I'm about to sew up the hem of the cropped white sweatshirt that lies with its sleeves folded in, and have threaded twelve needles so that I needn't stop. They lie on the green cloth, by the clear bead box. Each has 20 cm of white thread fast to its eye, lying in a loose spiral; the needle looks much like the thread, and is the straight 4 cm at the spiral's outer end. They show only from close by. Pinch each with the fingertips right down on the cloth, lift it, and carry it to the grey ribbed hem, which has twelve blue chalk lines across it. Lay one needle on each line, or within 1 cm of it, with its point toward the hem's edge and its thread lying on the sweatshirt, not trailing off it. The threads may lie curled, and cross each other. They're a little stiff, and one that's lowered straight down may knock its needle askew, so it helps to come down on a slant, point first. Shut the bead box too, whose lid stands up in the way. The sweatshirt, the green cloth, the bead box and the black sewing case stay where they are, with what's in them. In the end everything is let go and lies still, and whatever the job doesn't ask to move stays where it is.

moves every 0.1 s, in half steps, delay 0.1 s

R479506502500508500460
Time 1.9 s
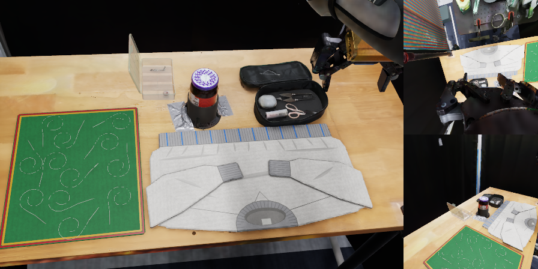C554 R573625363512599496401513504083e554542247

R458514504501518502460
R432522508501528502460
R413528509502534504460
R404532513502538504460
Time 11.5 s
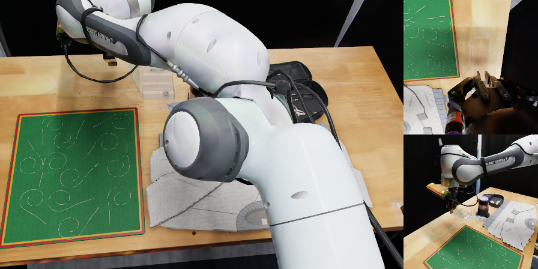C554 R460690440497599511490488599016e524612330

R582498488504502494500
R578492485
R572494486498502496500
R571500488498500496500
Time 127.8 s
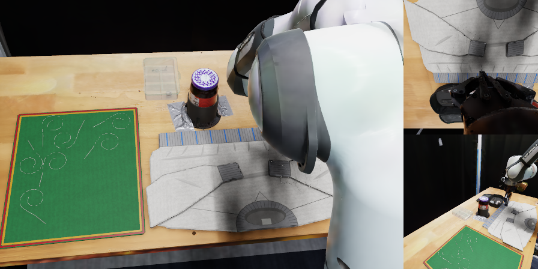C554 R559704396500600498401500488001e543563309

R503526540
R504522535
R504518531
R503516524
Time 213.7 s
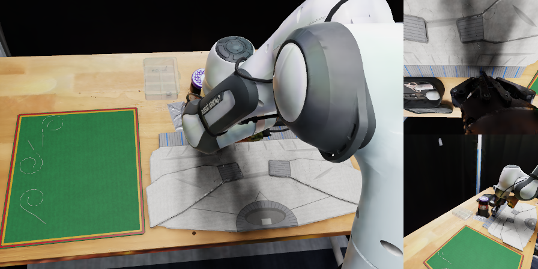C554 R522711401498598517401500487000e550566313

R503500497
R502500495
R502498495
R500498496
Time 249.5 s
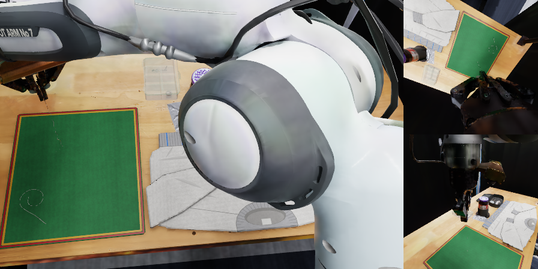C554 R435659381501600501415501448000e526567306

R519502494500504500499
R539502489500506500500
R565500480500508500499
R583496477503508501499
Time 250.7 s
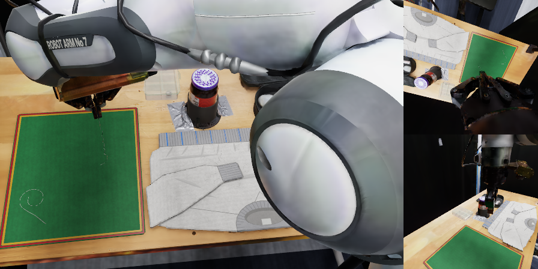C554 R464660372502600497408500461000e538552291

R599490473508504503499
R597490473510504503499
R598488475510504503499
R598488475509504501499
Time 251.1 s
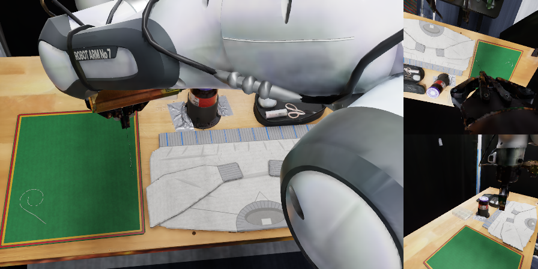C554 R478660367502600496406500466000e542547280

R596486476509504501499
R597486478510504503499
R595486479510504503499
R595486479510504503499
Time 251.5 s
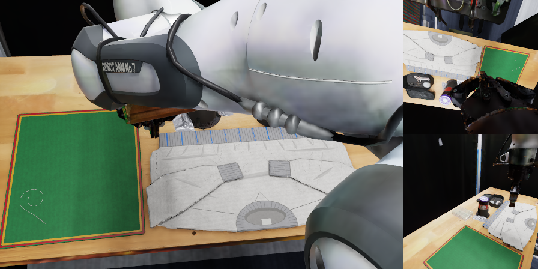C554 R492660362502600496404501471000e543544270

R594492481510504503499
R594498486510504503499
R580518504512506504499
R567536520514508503499
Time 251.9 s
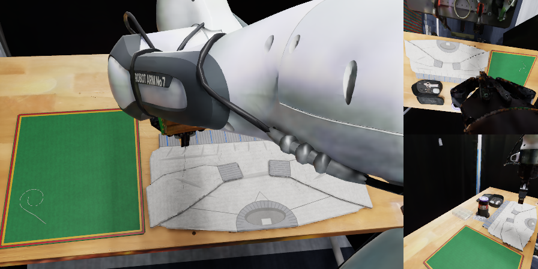C554 R506661359502600497403501476000e545542261

R536554540514506503500
R511564554512506504500
R490570567512504502499
R481576575511506500499
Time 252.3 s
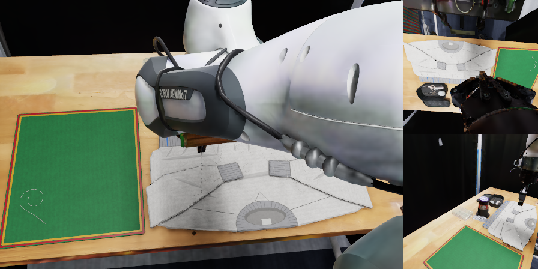C554 R513669361500600501402501482000e545543263

R474580580511504500499
R469578584512504502499
R466578587512502504499
R465576588512500504499
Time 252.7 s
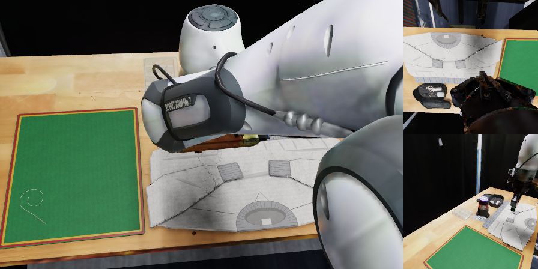C554 R512680368501600505401502486000e546545277

R465578588512500504499
R467578589512500504499
R468578591510500504499
R467580589510498503499
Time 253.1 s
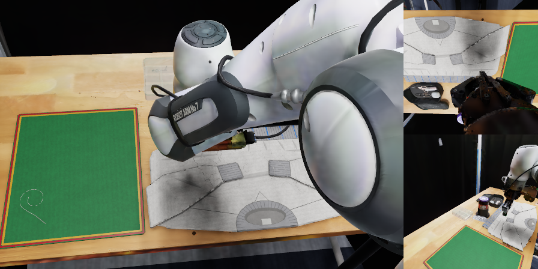C554 R509691377501600510401502489000e547551291

R469576588508496503499
R469568584507496501499
R473558576507496501499
R476548568506496500499
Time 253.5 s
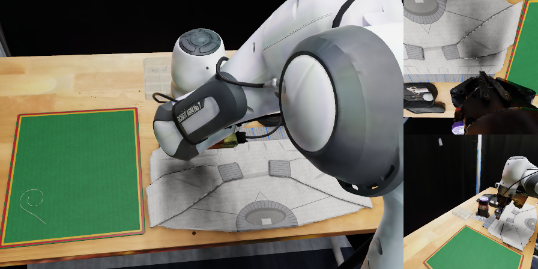C554 R507701386499599511401501489000e547558303

R479538560506496500499
R481532553506496500499
R482526546506494500499
R484524541506494500499
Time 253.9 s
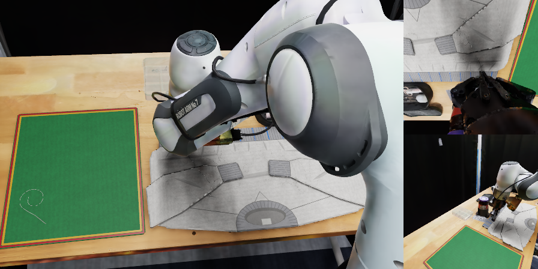C554 R506707391499599511401500490000e546563309

R486524536506494500499
R488524533506494500499
R486524529506494500499
R487522527506494500499
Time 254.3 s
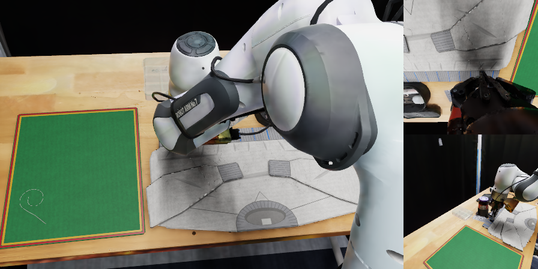C554 R506709393499599511401500490000e546565312

R486516525508494499499
R488512524507494497500
R488508522507496497499
R488506522506496500499
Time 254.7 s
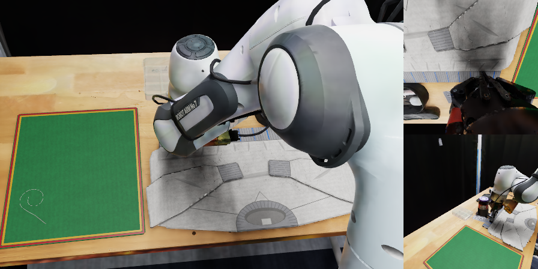C554 R506711394499599511401500490000e546567313

R489504522506496500499
R489504522506494500499
R490506519506496498499
R492506512
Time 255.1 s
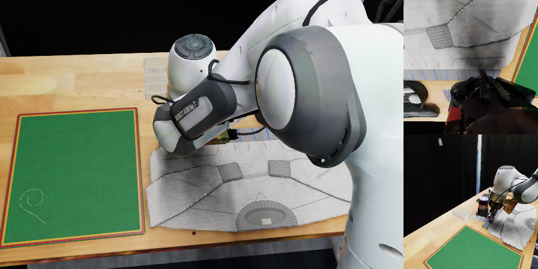C554 R505711396499599513401501488000e545567314

R496504506
hold
hold
hold
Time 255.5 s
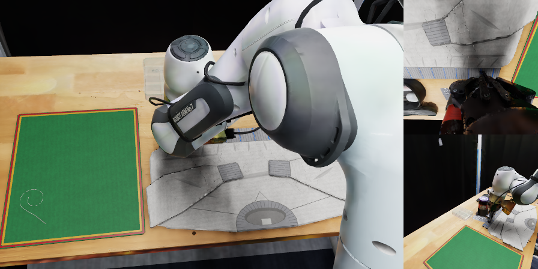C554 R504712397500599514401501488000e544568314

hold
hold
hold
R499498498498500501522
R499498498498500501522
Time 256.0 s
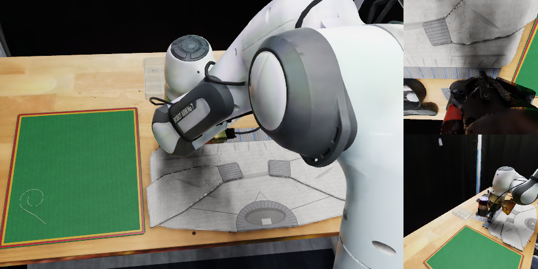C554 R504712397500599514401501488002e544568314

R499496498498500501520
R499496498498500501511
R499476492498498501500
R497456486498496501500
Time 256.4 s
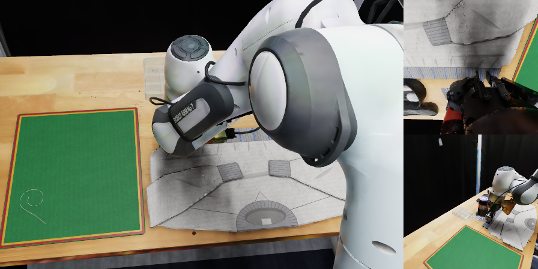C554 R504712397500599514401501488023e544568314

R480432461494482500500
R465414436488466496500
R458408413485458495500
R457410405484454493500
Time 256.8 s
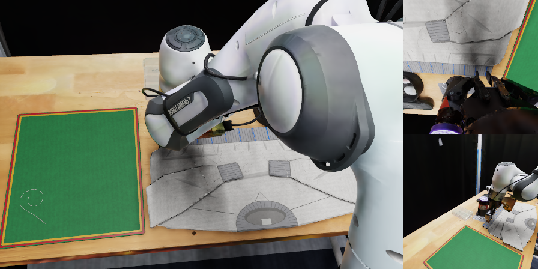C554 R499705395498599512402500479023e545565311

R462422407484450493500
R468434411486448493500
R471450423489446494500
R474460431489444494500
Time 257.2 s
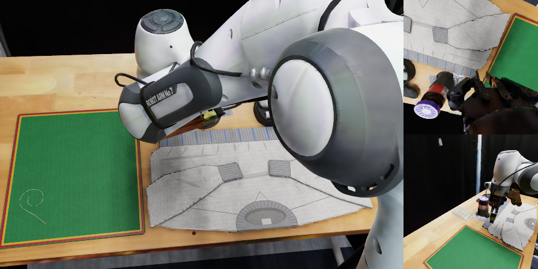C554 R490694384498600506410501456023e545558303

R475472439491444495500
R474478446491444495500
R475484450494444496500
R475488454494442496500
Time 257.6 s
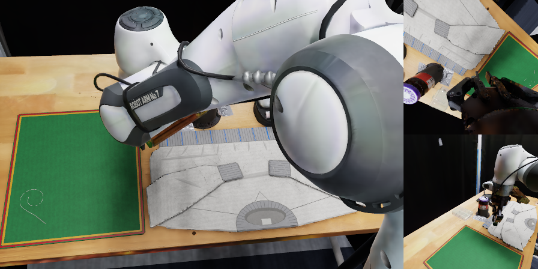C554 R484691377499600503426502433023e544556300

R477492460497442497500
R479496465497442497500
R481500469498440496500
R480504472498440496500
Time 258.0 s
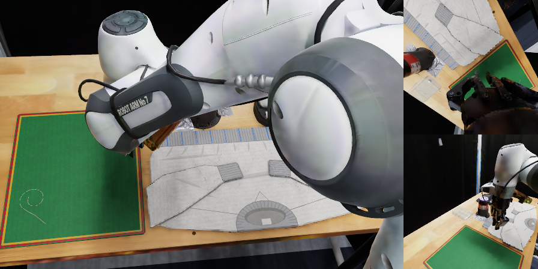C554 R478690372499600502448501415023e543556300

R478508472498440496500
R476512473497440497500
R475514476497440497500
R471514477497440497500
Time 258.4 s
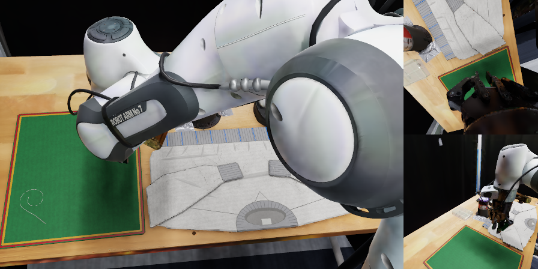C554 R474691368499600502474502403023e542556300

R470514480497440499500
R467512483497440499500
R466512486497440499500
R464512486497440499500
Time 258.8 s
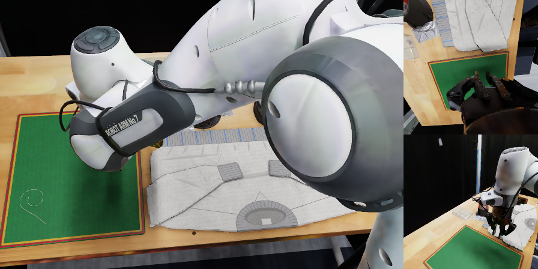C554 R469693365500600502503502400023e542558302

R464512485497440499500
R464512485497440499500
R464512485499440498500
R464512485499440498500
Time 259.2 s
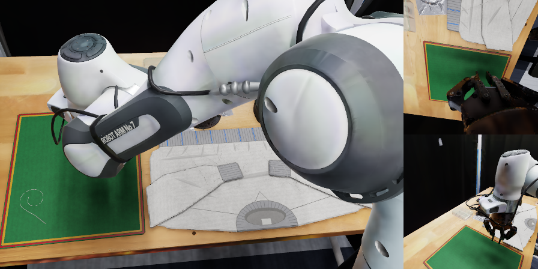C554 R464695362499600502531502405023e541560304

R463512483499440498500
R461512484497440499500
R460512482497440499500
R461512484497440499500
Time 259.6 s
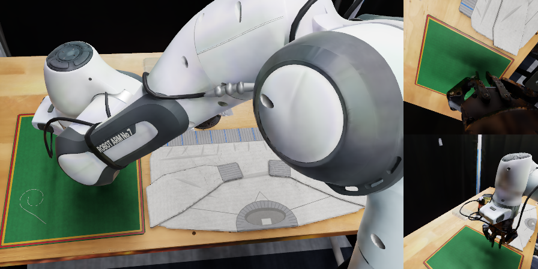C554 R459696359499600502557502418023e540562307

R461512484498440496500
R460514482498440496500
R458514482499440498500
R458514482497440499500
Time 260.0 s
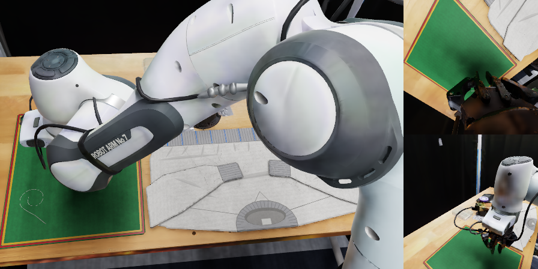C554 R454698357499600501578502438023e539564309

R460514482497440499500
R461512484497440499500
R460512482497440499500
R460514482499440498500
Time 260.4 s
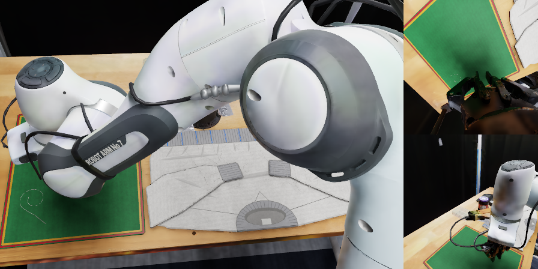C554 R449700354498600501593502462023e538567312

R459514480499440498500
R459514480499440498500
R460514477497440499500
R461514479497440499500
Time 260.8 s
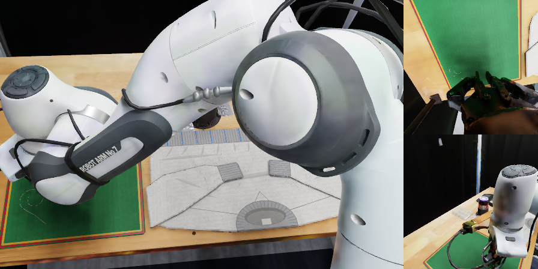C554 R444702350498600501600502490023e536570314

R461514479497440499500
R461514479499440498500
R459516478499440498500
R459516478499440498500
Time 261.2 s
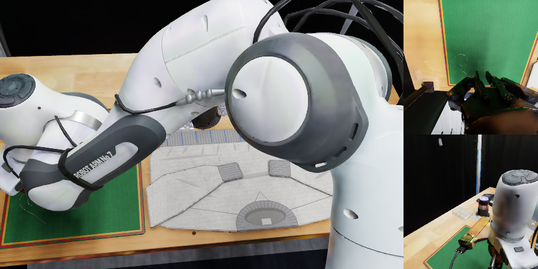C554 R439704347498600501598501519023e535573317

R459516478499440498500
R460516477497440499500
R464520480497446499500
R469522482497456499500
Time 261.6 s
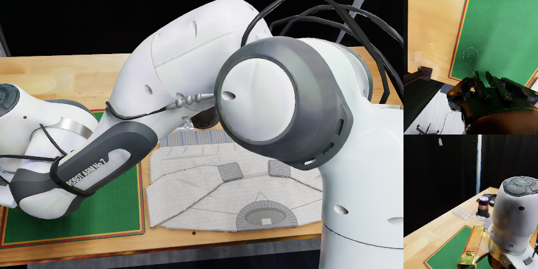C554 R434706344499600500589501546023e532577318

R473522487499464498500
R478520488499470498500
R482514492499478498500
R485514495499482498500
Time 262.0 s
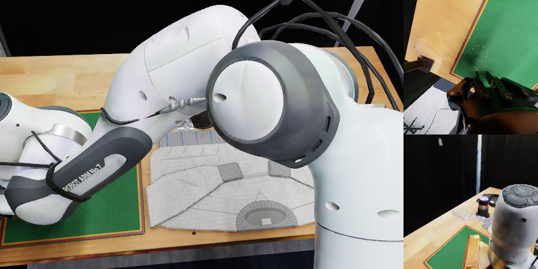C554 R431709342498600500580501560023e531580320

R488516496499486498500
R488520496499486498500
R490520496498486496500
R490516497498490496500
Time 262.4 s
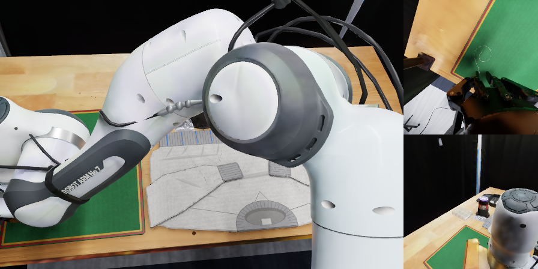C554 R430710341498600500577502564023e530582321

R494510500499492498500
R494508502501494497500
R497506503501494497500
R496504502501494497500
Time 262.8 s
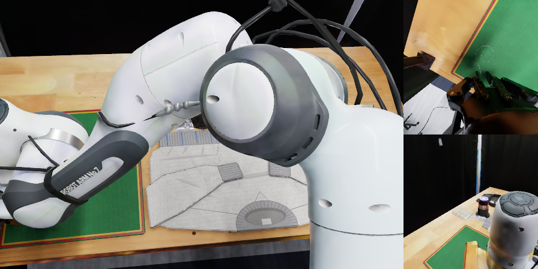C554 R430712340498600499576502565023e529583322

R496504502
hold
hold
hold
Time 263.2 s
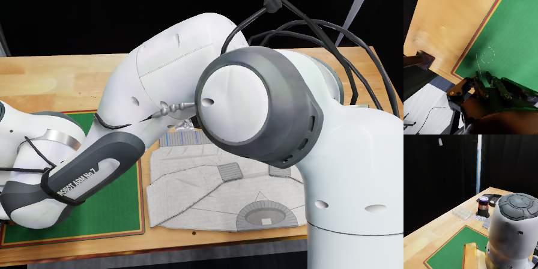C554 R429712341499600500574501567023e528583321

hold
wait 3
R499502498498492501500
R497506497498482501500
R497510497500480500500
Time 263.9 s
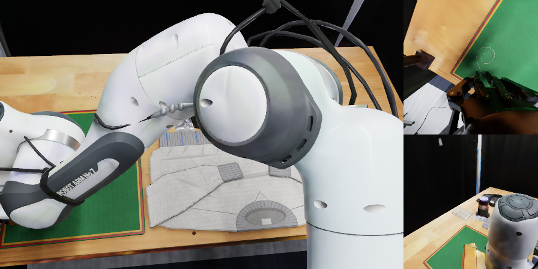C554 R429712341500600500573501569023e528584321

R496512500500482500500
R496516500500488500500
R496518502500492500500
R497520503
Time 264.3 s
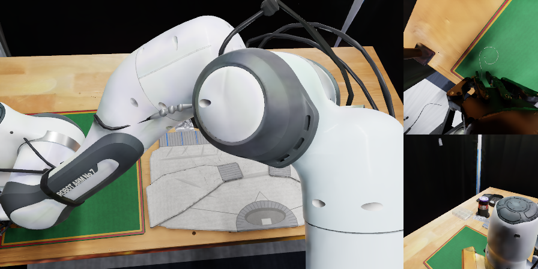C554 R429714340500600498567501574023e528585322

R497526503
R497526503
R499526503
R499526503501498502477
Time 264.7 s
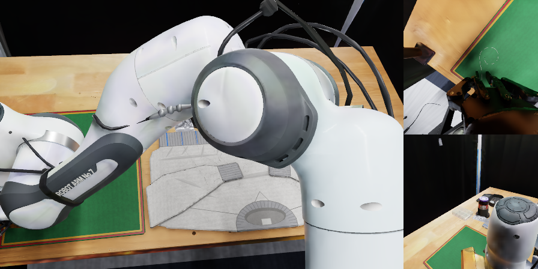C554 R429714340500600499566501575023e527585322

R499526503501498502477
R500526500501498502480
R501526497500500500490
R505526502
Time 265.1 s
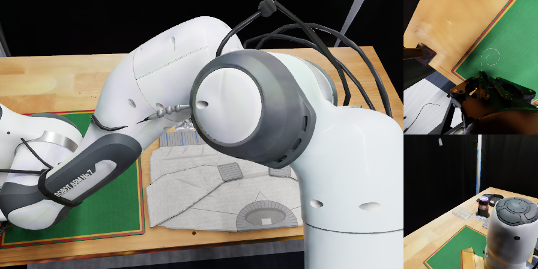C554 R428714340500600499566501575001e527585322

R505526502
R505526502
R505526502
R505526502
R505526502
R505526502
R505526502
R507510501
R507494501
R507464501500510500500
R509434501500518500500
R512394502500532500500
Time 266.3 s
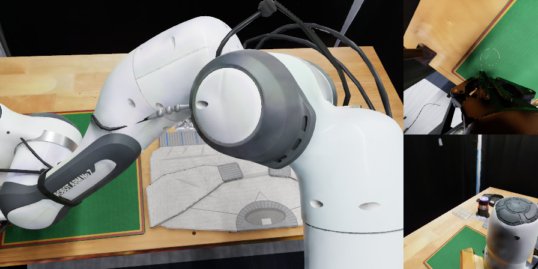C554 R428713341500600499566501575000e527584321

R517364506502544499500
R531354511504550498500
R545356516505552496500
R561370523505554496500
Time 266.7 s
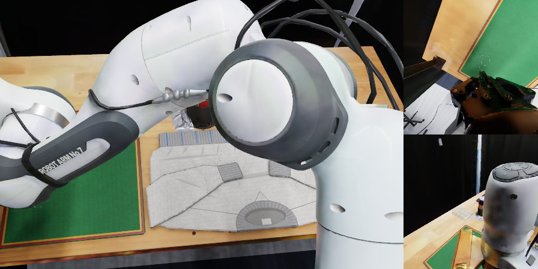C554 R426696343498600497579503561000e531577318

R570382530505554496500
R576390534502556495500
R579396535502556495500
R574404533502552495500
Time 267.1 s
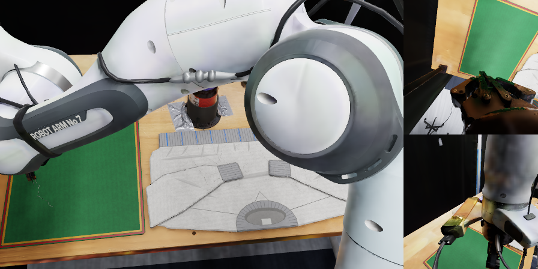C554 R432678349497600498592503539000e537566310

R570410528505548496500
R560424521505542496500
R556436516504538494500
R549452508504530494500
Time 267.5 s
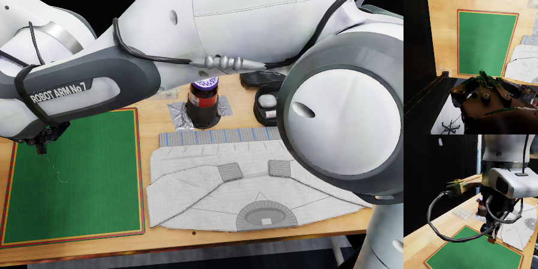C554 R439665355497600498598503518000e541559304

R541462505502526495500
R532476500503518497500
R526486496503512497500
R521494494503510497500
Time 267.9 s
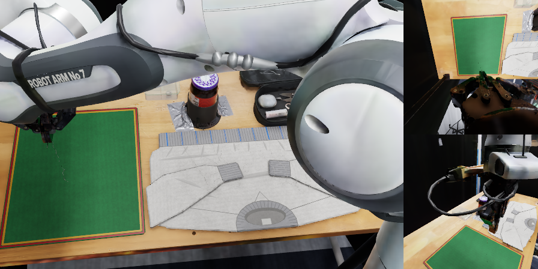C554 R442660357497600499600503509000e542556300

R520498492502508495500
R520498492500508496500
R519498494503508497500
R517496495503506497500
